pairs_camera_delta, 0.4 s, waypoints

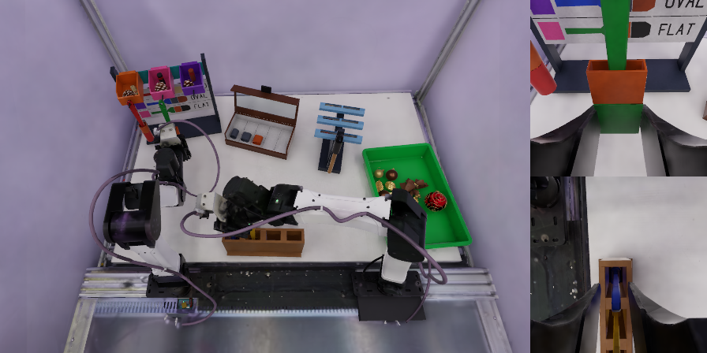R -102 141 840, -69 34 64, 2 -88 48, 28. L -299 -122 1027, -18 -81 56, 98 -17 6, 39. Camera 973, -3 -48 -88

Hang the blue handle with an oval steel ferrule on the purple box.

R: position x=+0 y=+0 z=+0 rotation rx=-0.1 ry=+0.1 rz=+0.1 grip=-28 | L: position x=+0 y=+0 z=+0 rotation rx=+0.1 ry=+0.1 rz=-0.2 grip=-39
